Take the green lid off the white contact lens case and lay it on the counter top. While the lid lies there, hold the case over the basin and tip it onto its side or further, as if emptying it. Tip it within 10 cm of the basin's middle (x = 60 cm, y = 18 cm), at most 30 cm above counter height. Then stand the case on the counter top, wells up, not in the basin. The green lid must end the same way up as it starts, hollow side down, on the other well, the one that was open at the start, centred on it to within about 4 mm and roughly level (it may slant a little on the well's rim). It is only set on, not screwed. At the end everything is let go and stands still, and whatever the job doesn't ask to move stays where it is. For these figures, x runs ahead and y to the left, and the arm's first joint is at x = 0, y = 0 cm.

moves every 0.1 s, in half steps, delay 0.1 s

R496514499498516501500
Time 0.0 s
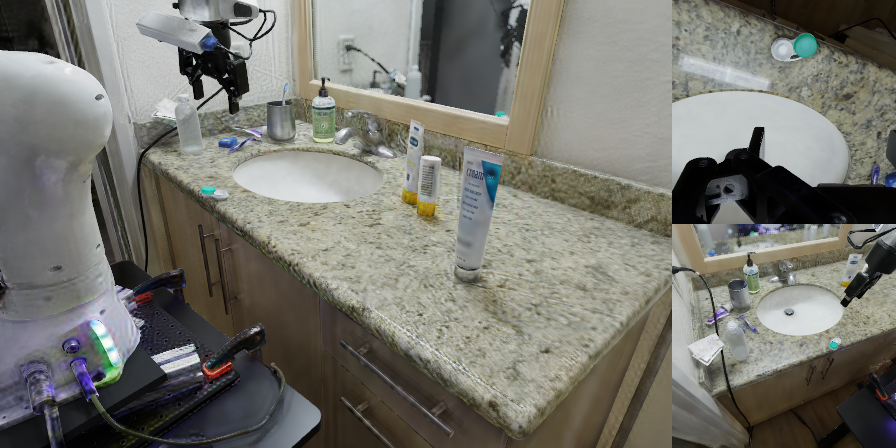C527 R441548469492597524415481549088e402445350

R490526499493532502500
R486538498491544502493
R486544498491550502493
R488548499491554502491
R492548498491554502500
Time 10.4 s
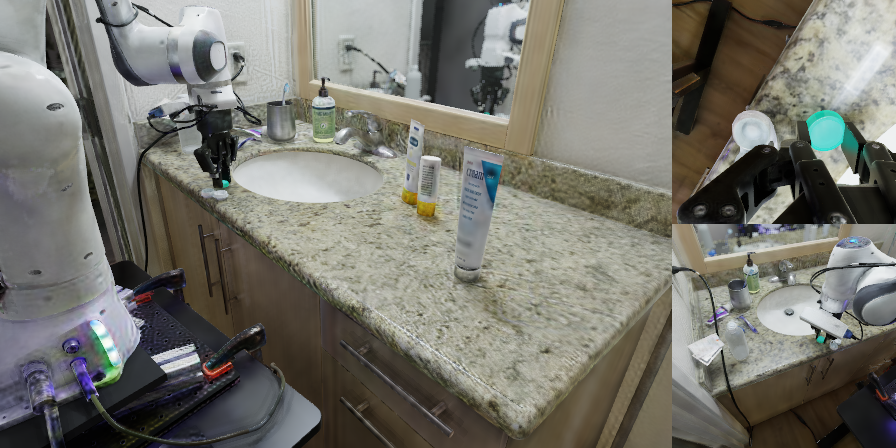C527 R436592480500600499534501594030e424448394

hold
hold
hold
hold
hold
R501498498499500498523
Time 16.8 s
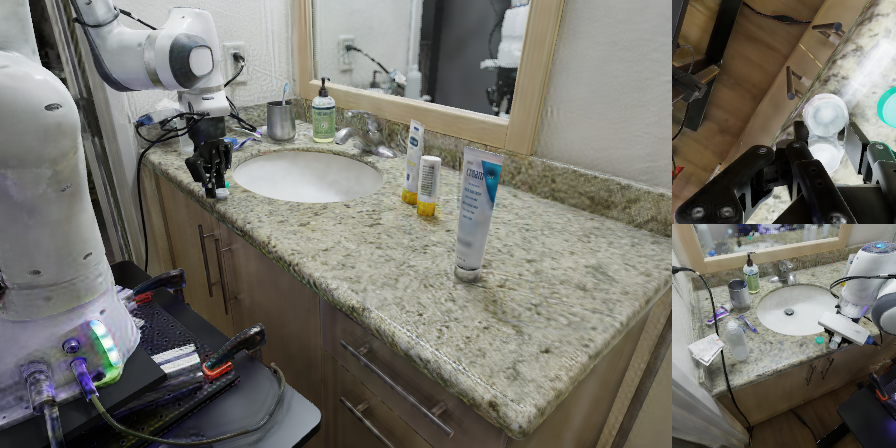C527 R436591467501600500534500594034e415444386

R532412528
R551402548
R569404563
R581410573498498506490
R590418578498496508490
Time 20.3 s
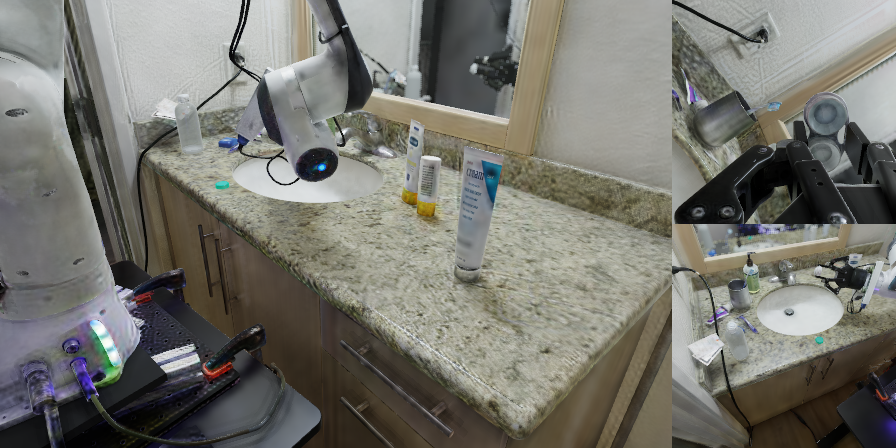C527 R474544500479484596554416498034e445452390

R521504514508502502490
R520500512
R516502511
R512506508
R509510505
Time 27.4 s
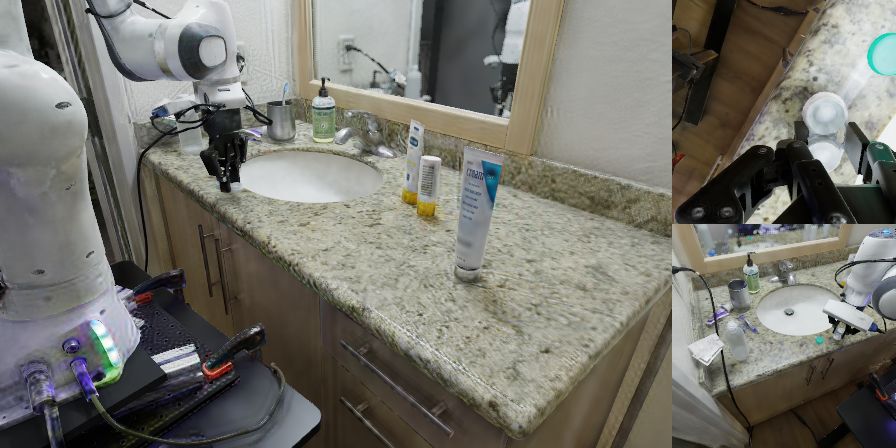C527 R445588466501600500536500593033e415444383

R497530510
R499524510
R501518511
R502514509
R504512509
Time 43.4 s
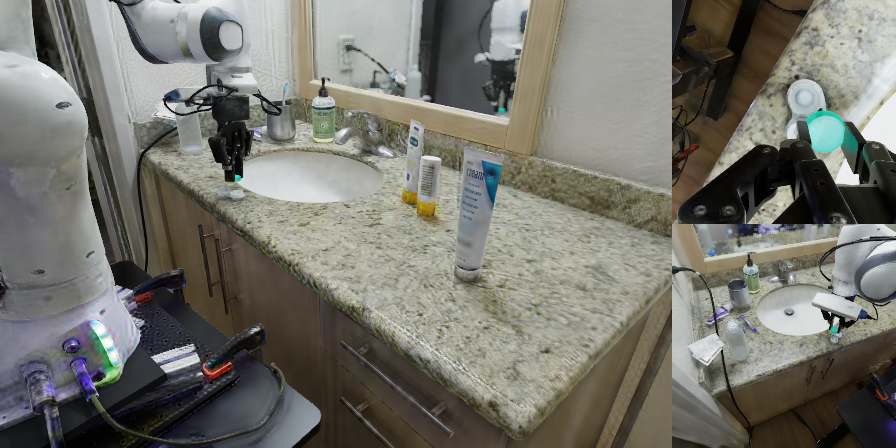C527 R446585470496599489533512594029e420445388

R512510480
R511514482
R510518486
R512522487
R513520491
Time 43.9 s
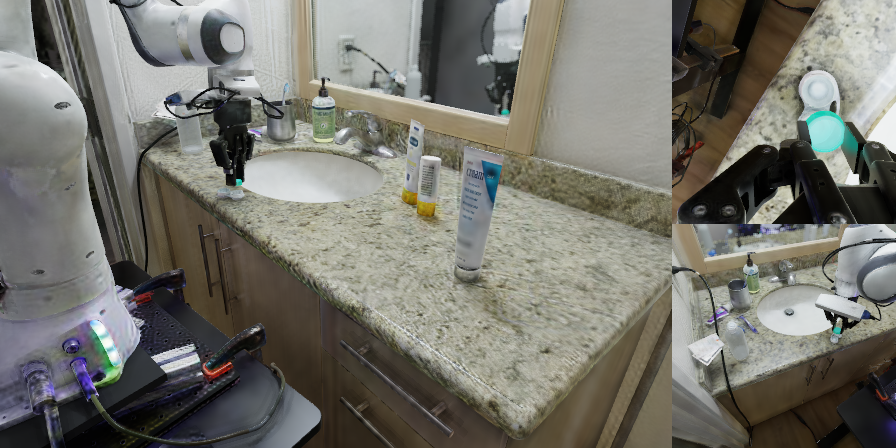C527 R447586467495599488533513593029e420445388

R512518493
R511516497
R511514499
R511512499
R511512499
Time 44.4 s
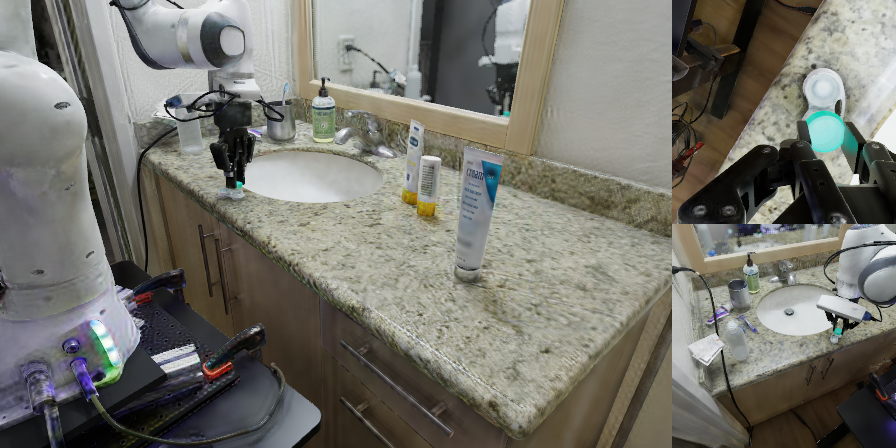C527 R447587466495599488533512593029e420445388

R509512498
R507508498
R504506499
hold
hold
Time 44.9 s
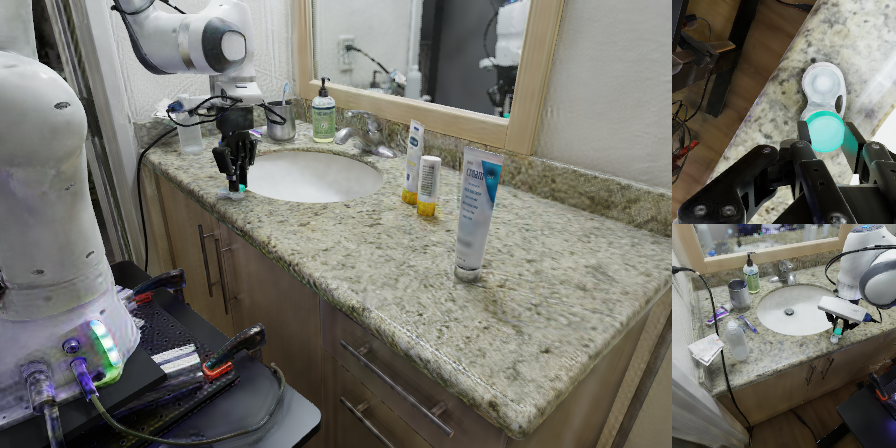C527 R449589466496599490533511594029e421445388

hold
hold
hold
hold
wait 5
R500500500
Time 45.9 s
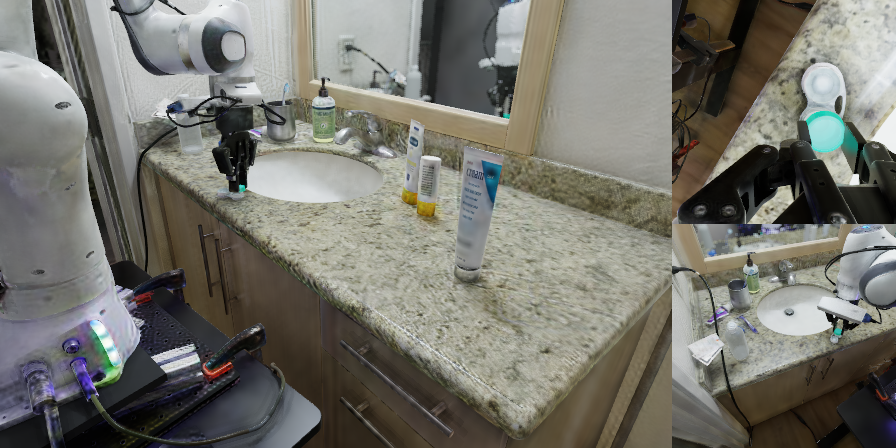C527 R449589466497599490533511594029e421445388

R498502499498500501490
R496504499
R497506497
R495508496
R495510495497500503490
R495510495
R497512497
R497510497
R498508499
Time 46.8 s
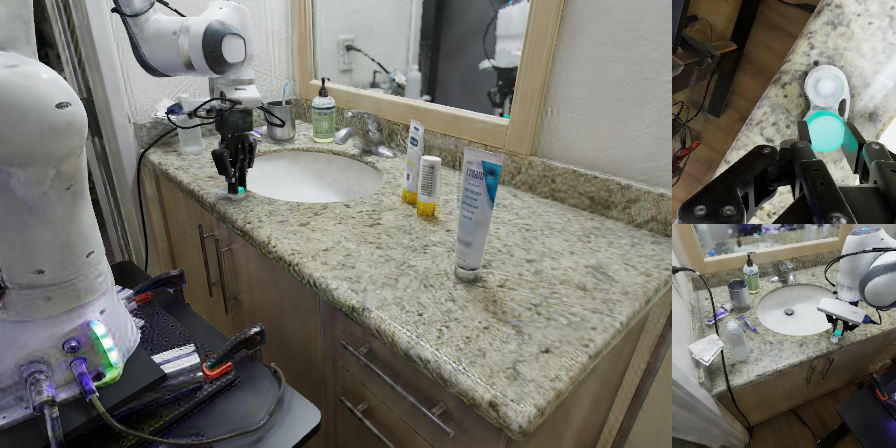C527 R448590465496599489533512594029e421446389

R498504499
hold
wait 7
R501500502500500500524
R501500502500500500524
R501500502500500500524
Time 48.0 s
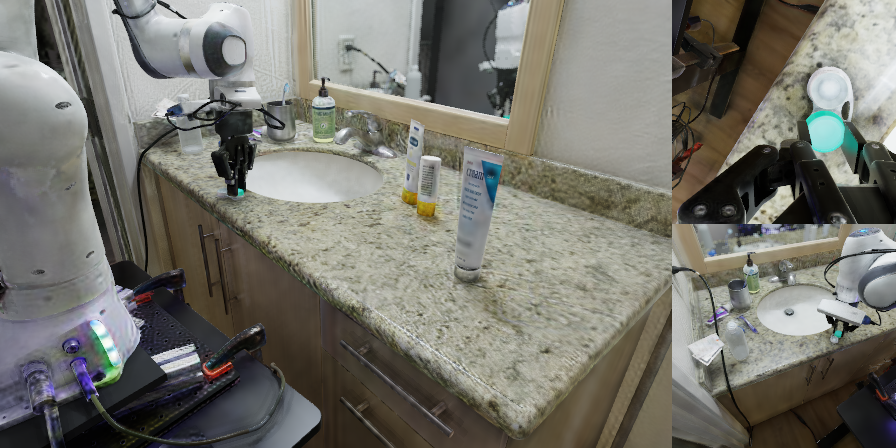C527 R448591465496599488533513594033e422446389

R501500502500500500516
R501500502500500500507
hold
hold
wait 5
R501482498500500500512
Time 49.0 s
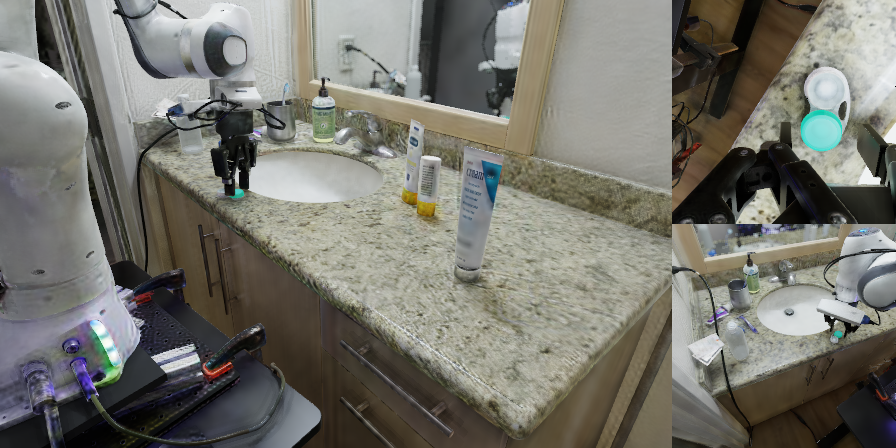C527 R448591465495599488533513594053e422446390

R501464498500500500512
R499436498505500497521
R497410495512500495513
R494388492516500494523
R489376487521500493515
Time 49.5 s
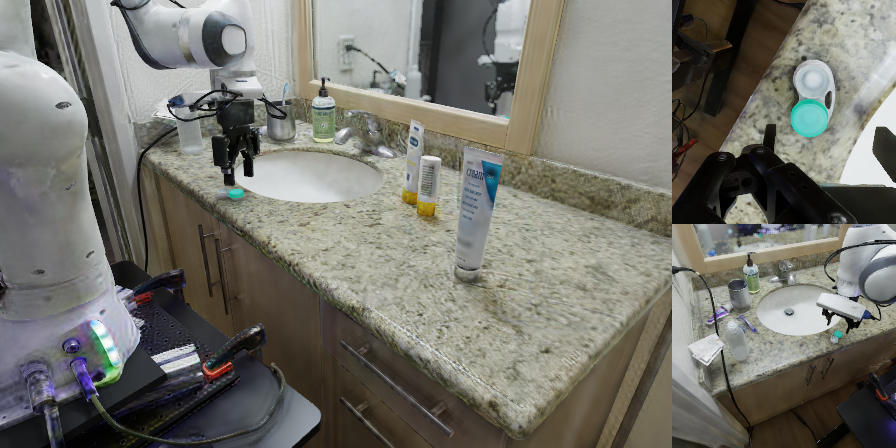C527 R449584468497600491534509594076e419445386

R486406477516500494509
R485440471509498496500
R484474468
R485492471
R486500477
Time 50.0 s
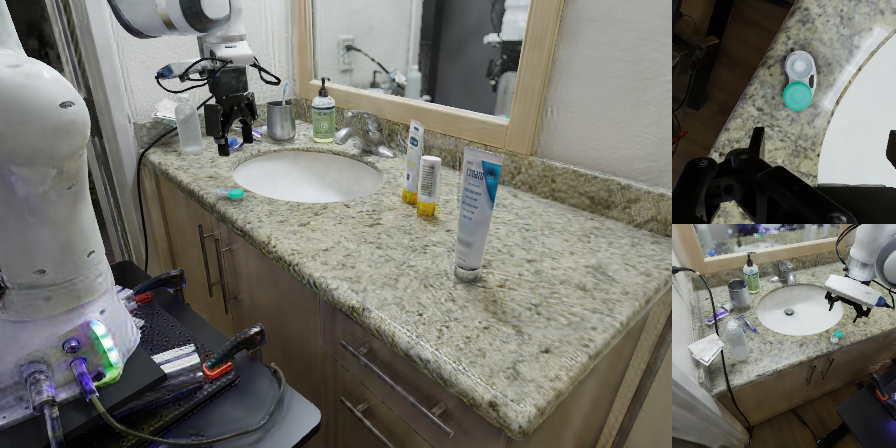C527 R450571468502600499534500594088e408443375

R487498480
R490496485
R493494490
R496494493
R499496498
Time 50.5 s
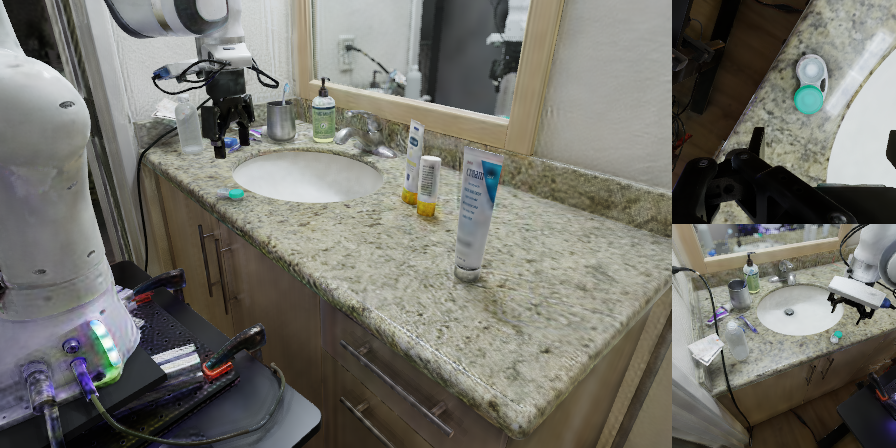C527 R448571466500600499533501594088e407443373

hold
hold
hold
hold
hold
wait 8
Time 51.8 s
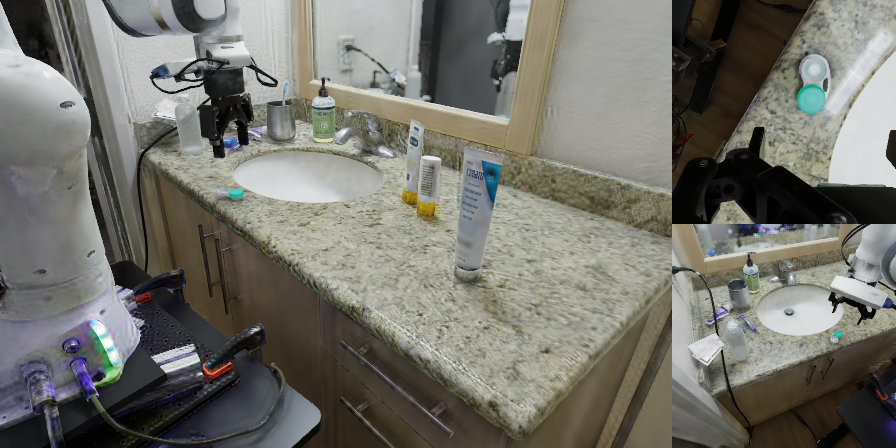C527 R448571465500600499533501594088e406443373

hold
R501498504
R501498504
R501498504
hold
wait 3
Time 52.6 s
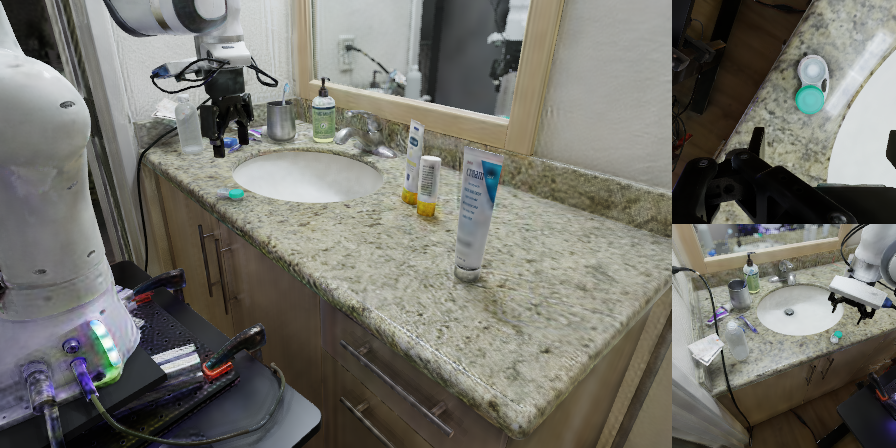C527 R448570466500600499533501594088e406443373

hold
hold
hold
hold
hold
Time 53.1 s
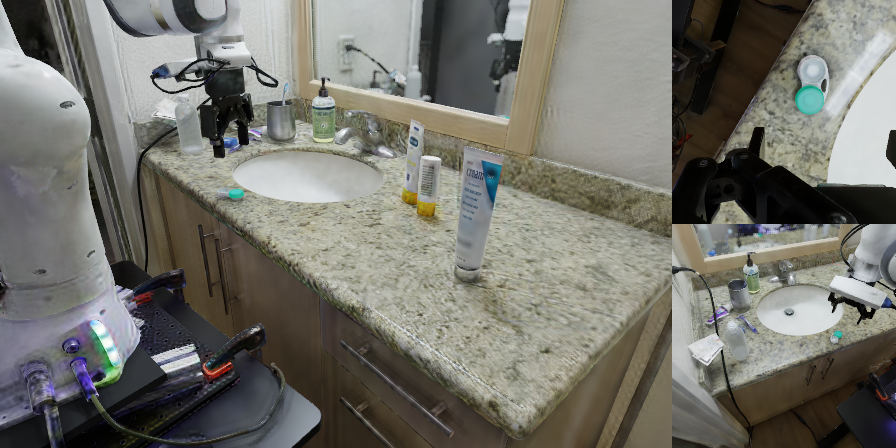C527 R448571466500600499533501594088e407443373

hold
hold
hold
hold
hold
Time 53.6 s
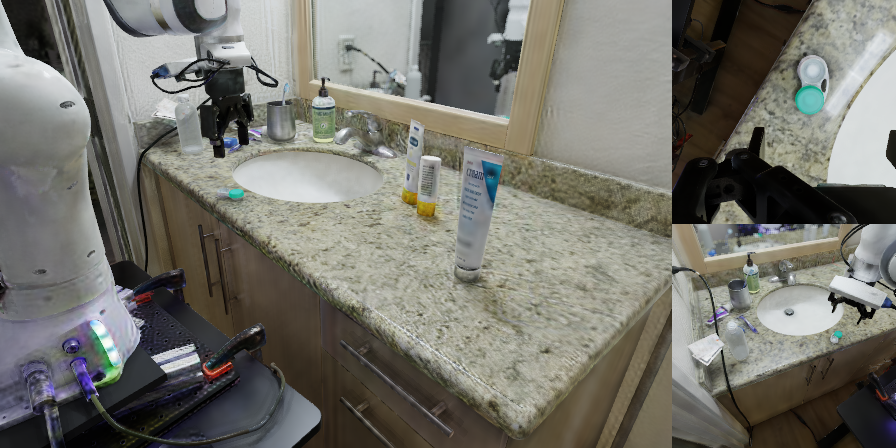C527 R448571466500600499533501594088e407443373

done
